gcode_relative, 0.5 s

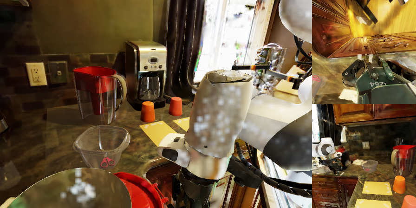R 348 316 17, 9 8 -99, -66 75 0, 32. Camera 326 593 416, 31 -87 -37, -94 -35 4

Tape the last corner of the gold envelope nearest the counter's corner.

G91 G1 X0.5 Y0.6 Z-0.4 A0.0 B0.0 C0.0 S31.4
